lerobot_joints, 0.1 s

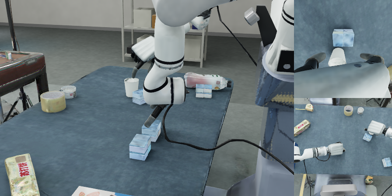R joints 60 -72 -21 -63 -98 60 -6, 474 -256 120, 23 -11 -97, 44 90 0, 77, tips -2 82 137, -10 147 144, -16 84 81, -32 81 71, -50 77 73. L joints -67 -91 10 -80 96 51 47, 353 18 65, 26 0 -97, 1 -100 0, 77, tips 13 82 132, 28 148 143, 29 87 84, 40 81 67, 53 86 53. Camera 107 864 474, 28 -89 -36, -96 -30 0
{"right_j1.pos": 59.6, "right_j2.pos": -72.0, "right_j3.pos": -20.5, "right_j4.pos": -62.8, "right_j5.pos": -97.9, "right_j6.pos": 60.2, "right_j7.pos": -5.8, "right_grip.pos": 77, "right_thumb_x.pos": -1.6, "right_thumb_y.pos": 82.0, "right_thumb_z.pos": 137.1, "right_index_x.pos": -10.1, "right_index_y.pos": 146.8, "right_index_z.pos": 143.5, "right_middle_x.pos": -15.7, "right_middle_y.pos": 83.6, "right_middle_z.pos": 81.3, "right_ring_x.pos": -31.9, "right_ring_y.pos": 80.8, "right_ring_z.pos": 71.0, "right_little_x.pos": -50.4, "right_little_y.pos": 77.2, "right_little_z.pos": 72.7, "left_j1.pos": -67.3, "left_j2.pos": -90.6, "left_j3.pos": 10.5, "left_j4.pos": -80.3, "left_j5.pos": 95.6, "left_j6.pos": 51.2, "left_j7.pos": 46.6, "left_grip.pos": 79, "left_thumb_x.pos": 13.1, "left_thumb_y.pos": 82.2, "left_thumb_z.pos": 132.3, "left_index_x.pos": 28.0, "left_index_y.pos": 147.8, "left_index_z.pos": 142.6, "left_middle_x.pos": 28.9, "left_middle_y.pos": 86.8, "left_middle_z.pos": 84.3, "left_ring_x.pos": 39.9, "left_ring_y.pos": 80.9, "left_ring_z.pos": 67.1, "left_little_x.pos": 53.2, "left_little_y.pos": 86.0, "left_little_z.pos": 53.3}

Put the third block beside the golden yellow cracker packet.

{"right_j1.pos": 59.6, "right_j2.pos": -72.0, "right_j3.pos": -20.5, "right_j4.pos": -62.8, "right_j5.pos": -97.9, "right_j6.pos": 60.2, "right_j7.pos": -5.8, "right_grip.pos": 83, "right_thumb_x.pos": -1.5, "right_thumb_y.pos": 82.6, "right_thumb_z.pos": 136.7, "right_index_x.pos": -10.1, "right_index_y.pos": 146.1, "right_index_z.pos": 143.6, "right_middle_x.pos": -15.7, "right_middle_y.pos": 83.6, "right_middle_z.pos": 81.3, "right_ring_x.pos": -31.9, "right_ring_y.pos": 80.8, "right_ring_z.pos": 71.0, "right_little_x.pos": -50.4, "right_little_y.pos": 77.2, "right_little_z.pos": 72.7, "left_j1.pos": -65.3, "left_j2.pos": -97.0, "left_j3.pos": 12.0, "left_j4.pos": -71.3, "left_j5.pos": 97.5, "left_j6.pos": 52.9, "left_j7.pos": 43.9, "left_grip.pos": 85, "left_thumb_x.pos": 13.0, "left_thumb_y.pos": 82.4, "left_thumb_z.pos": 132.1, "left_index_x.pos": 28.0, "left_index_y.pos": 147.6, "left_index_z.pos": 142.6, "left_middle_x.pos": 28.9, "left_middle_y.pos": 86.8, "left_middle_z.pos": 84.3, "left_ring_x.pos": 39.9, "left_ring_y.pos": 80.9, "left_ring_z.pos": 67.1, "left_little_x.pos": 53.2, "left_little_y.pos": 86.0, "left_little_z.pos": 53.4}
